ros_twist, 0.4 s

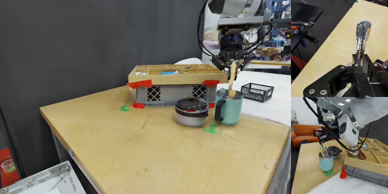R 437 -22 183, -27 74 -61, 94 35 0, 13. Camera 323 564 304, 61 -72 -34, -77 -64 -4

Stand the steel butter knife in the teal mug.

twist: {linear: {x: 0.000, y: 0.001, z: 0.000}, angular: {x: 0.00, y: -0.01, z: 0.00}}
gripper: {position: 0.032}
